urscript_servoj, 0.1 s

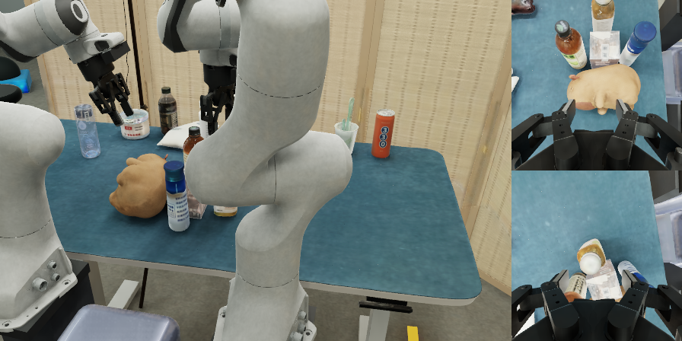R joints 23 -21 6 -149 3 128 84, 350 -50 249, 0 1 -100, -98 20 1, 70. L joints -2 -31 7 -160 -23 127 58, 351 209 246, 4 -38 -93, -100 -10 0, 55. Camera -635 -405 713, 84 23 -49, 27 -96 0
servoj([0.4066, -0.3682, 0.1078, -2.6053, 0.0575, 2.2352, 1.4642]) # right
rq_move(44) # right
servoj([-0.0381, -0.5466, 0.1268, -2.7852, -0.4064, 2.2149, 1.0083]) # left
rq_move(90) # left

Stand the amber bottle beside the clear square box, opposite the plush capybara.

servoj([0.4036, -0.3623, 0.1110, -2.6031, 0.0543, 2.2423, 1.4675]) # right
rq_move(89) # left
